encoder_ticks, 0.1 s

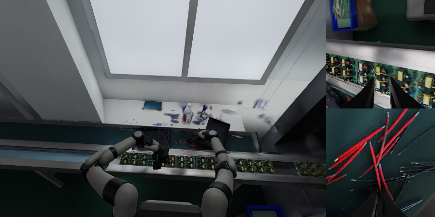R joints -44 22 -35 -48 -49 -26 -55, 590 -202 13, 21 14 -97, 81 53 25, 5. L joints -50 46 -58 -102 -23 -55 -56, 337 10 155, -26 -51 -82, -1 85 -52, 17. Camera -91 16 1161, 65 4 -76, 6 -100 1
1552,2293,1648,1502,1489,1758,1420,5,1485,2569,1389,888,1792,1421,1411,17

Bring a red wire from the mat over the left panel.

1551,2288,1650,1507,1485,1761,1415,5,1485,2569,1389,888,1792,1421,1411,18
